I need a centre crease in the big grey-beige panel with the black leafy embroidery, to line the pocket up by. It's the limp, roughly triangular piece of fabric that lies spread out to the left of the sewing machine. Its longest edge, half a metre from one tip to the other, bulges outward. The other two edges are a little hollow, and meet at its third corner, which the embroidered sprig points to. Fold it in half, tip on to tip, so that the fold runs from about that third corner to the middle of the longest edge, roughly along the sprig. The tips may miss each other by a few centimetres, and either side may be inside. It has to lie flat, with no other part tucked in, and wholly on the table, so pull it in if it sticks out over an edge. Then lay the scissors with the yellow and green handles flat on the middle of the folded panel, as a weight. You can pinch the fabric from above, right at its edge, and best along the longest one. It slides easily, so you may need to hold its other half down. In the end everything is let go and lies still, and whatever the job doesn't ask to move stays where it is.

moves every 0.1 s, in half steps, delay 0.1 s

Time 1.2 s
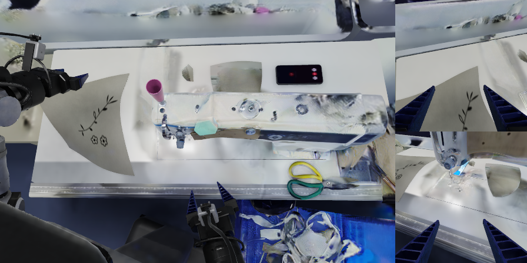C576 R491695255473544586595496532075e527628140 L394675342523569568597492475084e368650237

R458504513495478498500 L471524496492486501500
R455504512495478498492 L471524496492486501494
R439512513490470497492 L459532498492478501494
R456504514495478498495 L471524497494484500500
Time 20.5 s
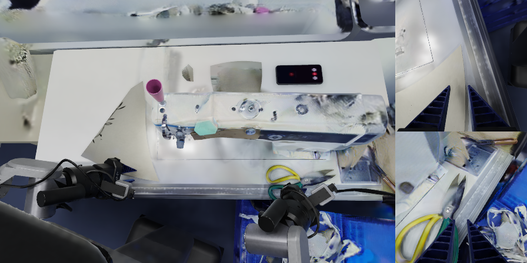C576 R570710250556572542559500420022e527643159 L434711266551584516474533409034e342619257

R461522491497480499500 L468464528
R485526493499494498500 L463466541
R496526495 L465470546
R495522493 L464476547498490501506
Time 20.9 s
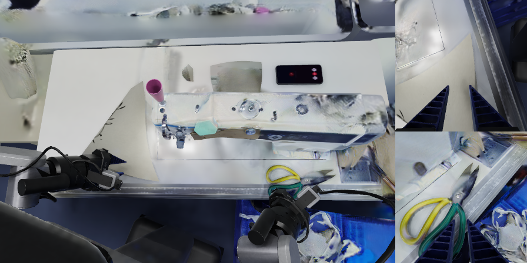C576 R564713249552571548568500427022e525642155 L427705272551584515474533409036e338607260

R498518494 L456480550496482501506
R499514496 L458482549497482503500
R497510497498500501477 L455486546495480504500
R497504499498500501477 L452486549497478503500
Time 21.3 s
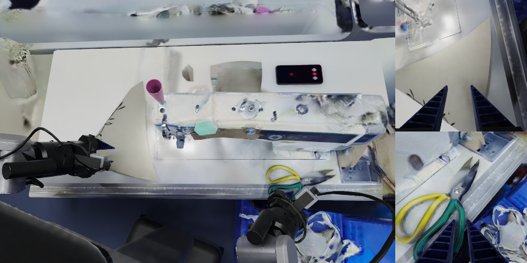C576 R564716248552571548568500427017e524642155 L419700282548586519484530406041e337596262

R499504498498500501490 L452490549497480503500
R499504496498500501493 L452492545494478502500
R499504496498500501494 L450488550495476504500
R499502498500500500494 L453488546497478503500
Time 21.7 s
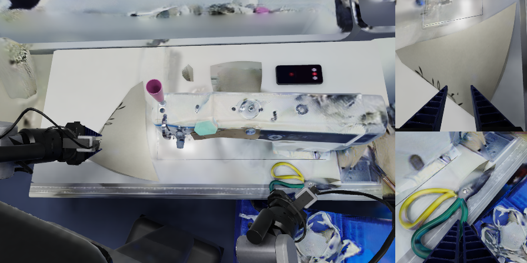C576 R564716249552571547568500427008e525642155 L409698292543587523499526403041e337587262

L454488548497478503505
L450490550495476504505
L454488548497480503500
R494486496 L453490546495480504500
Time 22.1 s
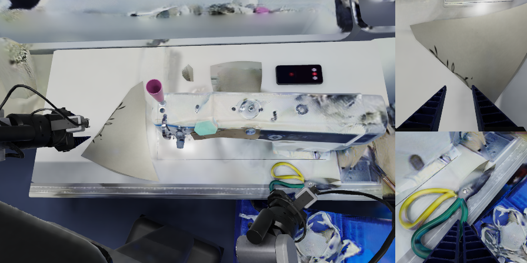C576 R564716249552571548568500427008e524642155 L398695303537589527517523404046e337580263

R488472491 L448490550495476504500
R488464496 L452488549497478503500
R491462499 L453488546497480503500
R494464500 L454490544497480503500
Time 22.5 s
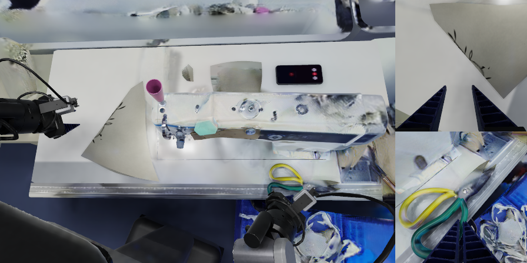C576 R561712247551572547568499426008e524641153 L389692313530591529531519407046e338577263

R494468502 L459492540497482503500
R496474501 L468494530497486503500
R499484503 L475494524499488503505
R501492504 L479496518499492503505
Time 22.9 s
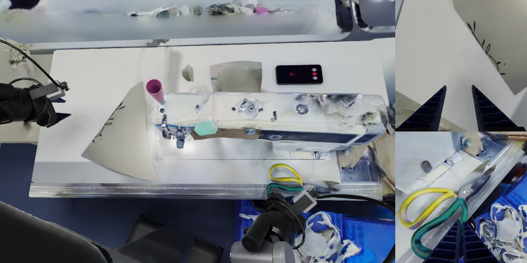C576 R560708246551572547568500426008e524640152 L382691319526592530540518410047e338576264

R503494503 L482496515498492501500
R503494503 L486496514498494501500
R503494503 L487498511499496503500
R503494503 L489498510499496503500
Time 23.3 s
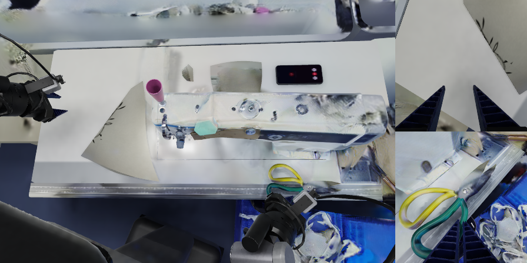C576 R560708246551572547568500426008e524640151 L379690322523592530544518412050e339576264

R501494504 L491500510498494501500
R501496502 L493500509
L494500506500496500500
L494500502
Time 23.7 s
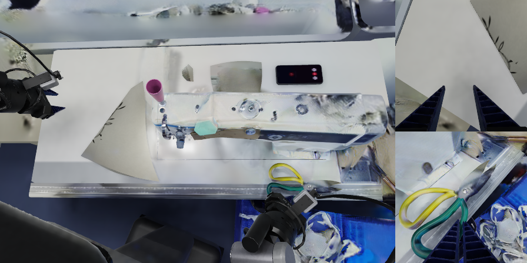C576 R560707246551572547568500427008e524640151 L377690324522593531547517413050e339576264

L497502499
hold
hold
R477500502500484500494
R455500503500468500494
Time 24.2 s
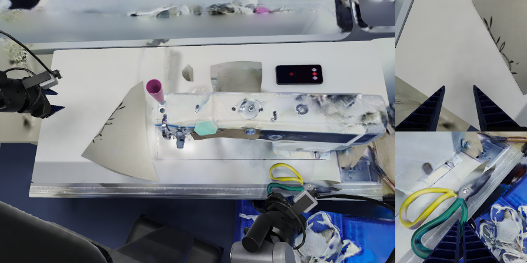C576 R559706247550571550571499430008e525638150 L377689324522592531548517414050e339576264

R439502502499464503494
R437500501499464503494
R437500503500462500494
R437502501500462500494
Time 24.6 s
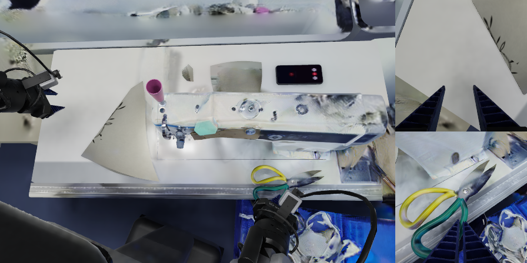C576 R548706248536571560586499449008e530632146 L377690324522593531548517414050e339576264

R439502501499462503494
R439500501499462503494
R439500501500464500494e525476500
R437500501501464502494e525480504
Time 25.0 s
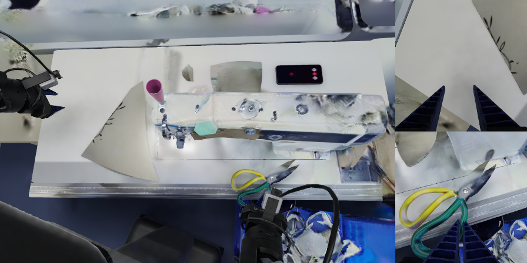C576 R536706248519571568597499475008e537625145 L377690324522593531548517414050e339576264

R437500501499462503494
R439500502498462501494
R432498505501464502494
R425498505501464502494
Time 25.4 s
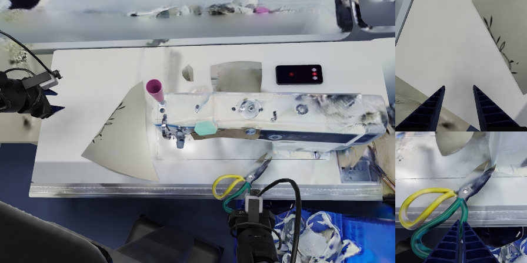C576 R523706248499572569600499502008e543621147 L377690324522593531548517414050e339576264

R450500503501478502494
R451498505501482502494
R436500504500476500494
R434498504501476502494
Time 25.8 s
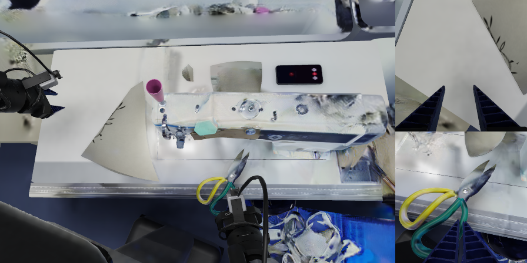C576 R511706249486572568598499521008e547621152 L377690324522593531548517414050e339576264

R433500503501476502494
R429500502500472500494
R433498503498476501494
R434498504501476502494
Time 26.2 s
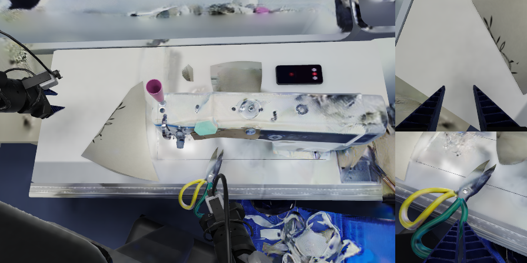C576 R497706249473572563591499540008e550624159 L377690324522593531548517414050e339576264

R425498505501472502494
R434500504499476503494
R436500510501476502494
R430502512500472500494
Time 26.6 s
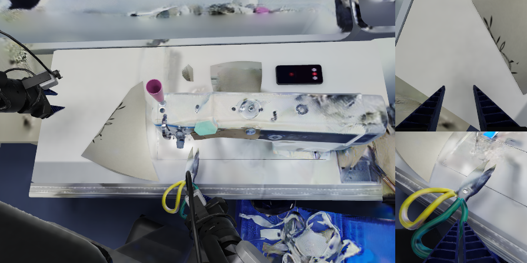C576 R484706250462572558584499555008e551628166 L377690324522593531548517414050e339576264

R438500511500476500494
R441500519501476502494
R436502523499474503494
R447500523500478500494e487526553
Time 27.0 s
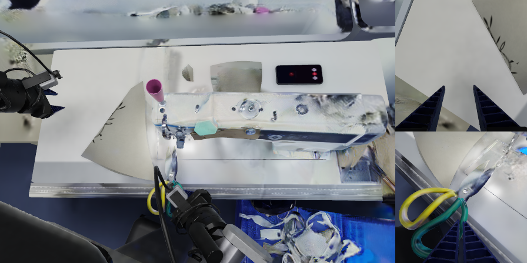C576 R470706254450572549570500571008e549634178 L377690324522593531548517414050e339576264

R448502527502490499494e469536539
R443504537
R439502539499498503494
R445502541
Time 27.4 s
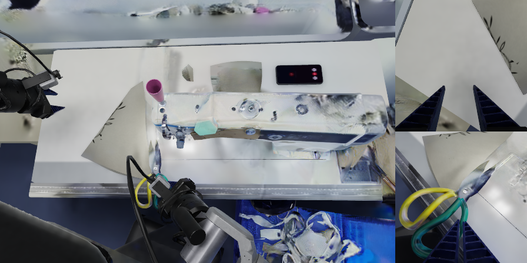C576 R460706260448572547567499575008e544640187 L377690324522593531548517414050e339576264

R449504548
R451504547500498500494
R452504549
R452504551
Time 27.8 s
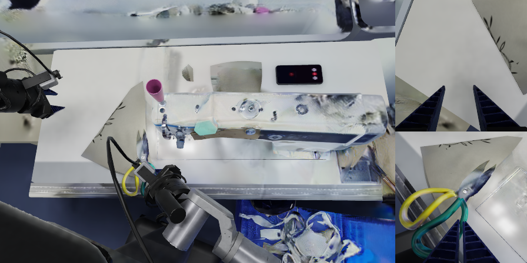C576 R450707269448572546566500575008e536645198 L377690324522593531548517414050e339576264

R454504550
R455506552500498500494
R454504555
R457502551
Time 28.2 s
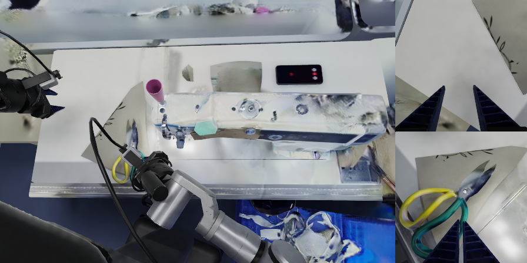C576 R440708280447572545565500576008e527648208 L377690324522593531548517414050e339576264

R473500531
R479508524500498500494
R477514525
R475512526
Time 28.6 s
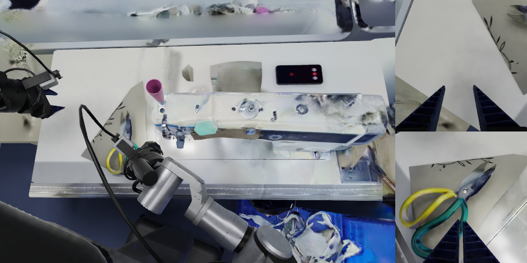C576 R434710288447572545565499576008e520648215 L377690324522593531548517414050e339576264

R480512520
R484508514
R491510505
R494512500
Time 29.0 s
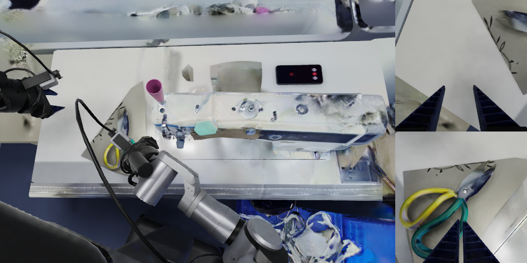C576 R432712291447572545565499576008e517648218 L377690324522593531548517414050e339576264

R495514498e503492514
R493514498e503492516
R498514501
R500514500
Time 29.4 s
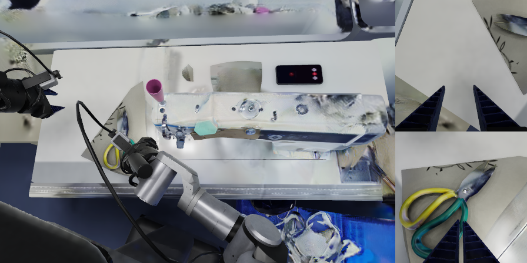C576 R431714291447572545564499576008e517647220 L377690324522593531548517414050e339576264

R497506499
R497502497
R497502497
R497502497
R497502497
R497502497
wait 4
R500500500500500500518
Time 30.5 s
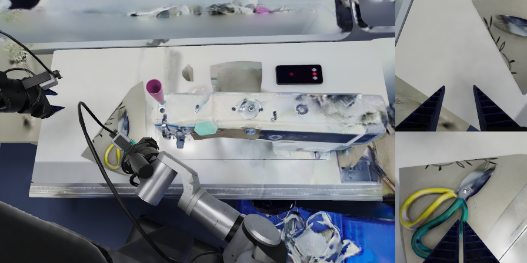C576 R431715291447572545565499576008e516647220 L377690324522593531548517414050e339576264

R500500500500500500518
R500500500500500500513
hold
hold
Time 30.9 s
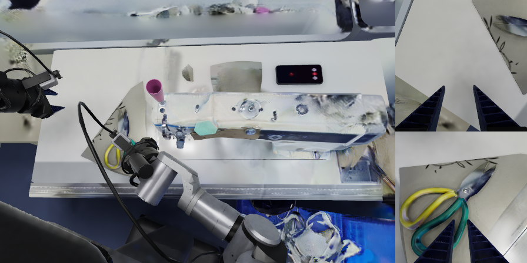C576 R431716291447572545564500576023e517647220 L377690324522593531548517414050e339576264

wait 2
R512478492
R523454481
R530438470500500500510
R531432461501500502510
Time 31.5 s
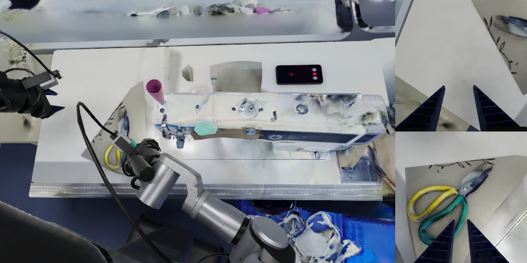C576 R434710288447572545564499577026e521646218 L377690324522593531548517414050e339576264

R537428449501500502515
R541424441501500502511
R534432446501500502512
R528442454503500501508
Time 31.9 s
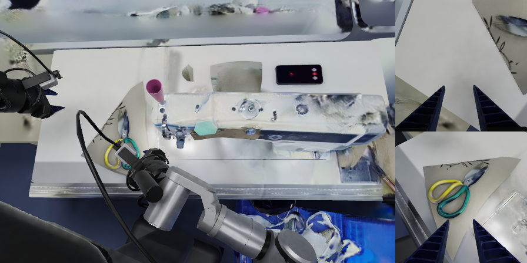C576 R443695275447572544564500577046e533644212 L377690324522593531548517414050e339576264

R517468477
R504488494
hold
hold
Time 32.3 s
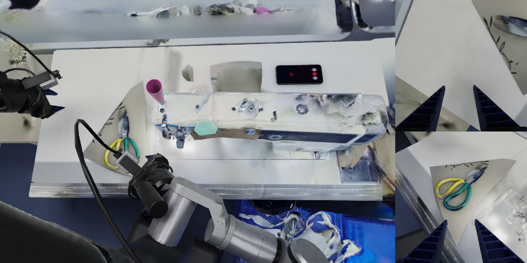C576 R445691272447572545564499577049e536642209 L377690324522593531548517414050e339576264

hold
hold
hold
hold
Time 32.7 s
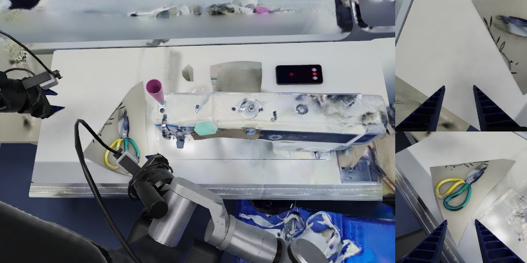C576 R445691272447572545564500577049e536643209 L377690324522593531548517414050e339576264

hold
hold
hold
hold
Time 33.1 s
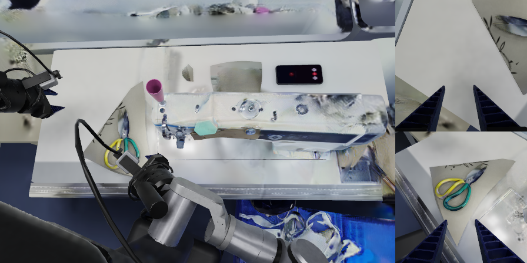C576 R445690272447572545564499577049e536643209 L377690324522593531548517414050e339576264

hold
hold
hold
hold
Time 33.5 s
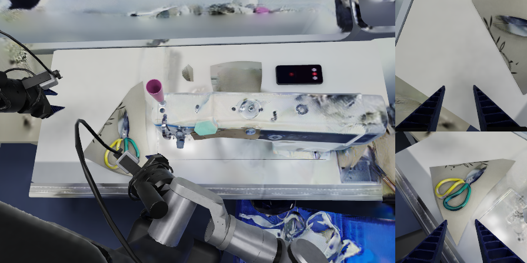C576 R445690272447572545564499577049e536643209 L377690324522593531548517414050e339576264

done
